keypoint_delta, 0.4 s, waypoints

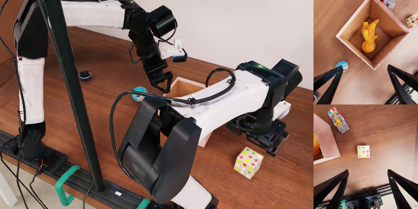R 246 539 472, 25 93 26, 72 0 -70, 84. L 16 541 727, 34 94 8, 25 -1 -97, 99. Camera 717, 0 66 75, 100 0 0

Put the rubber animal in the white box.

done
